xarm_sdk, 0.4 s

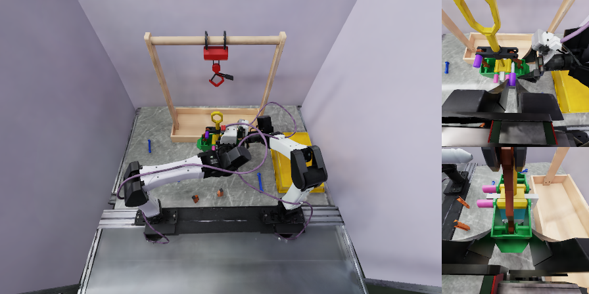R 334 -65 161, 6 96 -27, 100 -6 0, 70. L 251 -31 279, 94 -5 -34, -5 -100 3, 16. Camera -184 0 968, 53 -1 -85, -1 -100 0
right.set_servo_cartesian([334.0, -65.1, 161.3, 179.4, -74.1, 87.2])
right.set_gripper_position(686)
left.set_servo_cartesian([250.7, -31.1, 278.5, 175.2, -70.0, 1.8])
left.set_gripper_position(153)

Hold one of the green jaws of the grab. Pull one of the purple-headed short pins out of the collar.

right.set_servo_cartesian([334.1, -65.1, 161.1, 179.0, -74.1, 87.6])
right.set_gripper_position(282)
left.set_servo_cartesian([251.7, -32.2, 281.1, 174.0, -70.1, 3.0])
left.set_gripper_position(0)
